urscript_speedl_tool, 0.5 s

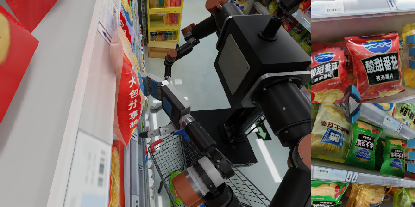R -37 963 727, -100 9 1, 4 33 94, 138, tips -101 -35 149, -161 -197 129, -134 -218 126, -104 -235 124. L -59 491 277, -93 6 -37, -36 -37 85, 141, tips -104 37 147, -155 202 129, -126 220 127, -92 230 129. Camera 583, 0 83 57, 100 0 0

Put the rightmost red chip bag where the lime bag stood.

speedl(in_tool([0.000, 0.000, 0.000, 0.00, 0.00, 0.00]), a=5) # right
rq_move(4) # right
set_thumb([0.000, 0.000, 0.000]) # right
set_index([0.000, 0.000, 0.000]) # right
set_middle([0.000, 0.000, 0.000]) # right
set_ring([0.000, 0.000, 0.000]) # right
speedl(in_tool([0.002, 0.002, 0.044, 0.06, 0.02, 0.00]), a=5) # left
rq_move(5) # left
set_thumb([0.000, 0.000, 0.000]) # left
set_index([0.000, 0.000, 0.000]) # left
set_middle([0.000, 0.000, 0.000]) # left
set_ring([0.000, 0.000, 0.000]) # left
